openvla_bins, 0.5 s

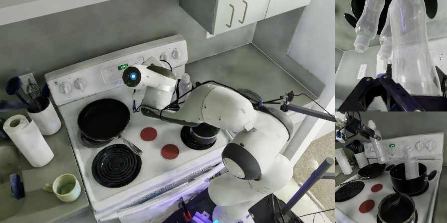R -58 -154 1224, 18 -11 98, -98 1 18, 66. Camera 1147, 0 -65 -76

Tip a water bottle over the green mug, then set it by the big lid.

87 148 106 120 121 102 76
